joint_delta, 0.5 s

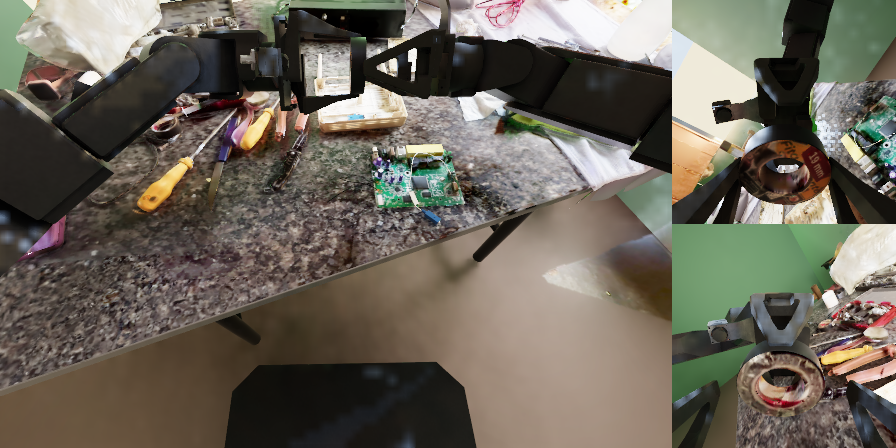R joints -65 35 83 -75 -111 47 22, 589 -21 158, 0 100 -1, 82 -1 -57, 99. L joints 55 -31 -56 83 -5 -34 40, 590 4 162, -1 -100 0, -57 1 -82, 64. Torso joints 140. Base. Camera 220 27 392, 51 0 -86, -2 -100 -1

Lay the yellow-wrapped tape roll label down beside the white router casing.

R500486500497505489494460 L500500500500500500500459 B500500500
